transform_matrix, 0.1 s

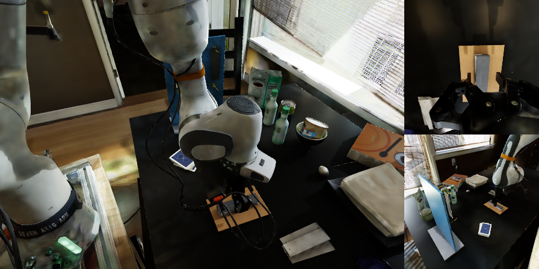R 419 -118 41, 0 0 -100, 22 98 0, 61. Camera 160 -400 626, 37 66 -65, 86 -51 -2
matrix: -0.976 0.216 0.001 0.419 0.216 0.976 0.001 -0.118 -0.001 0.001 -1.000 0.041; gripper: 0.061

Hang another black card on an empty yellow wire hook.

matrix: -0.979 0.202 -0.004 0.417 0.202 0.979 -0.002 -0.120 0.004 -0.003 -1.000 0.035; gripper: 0.062
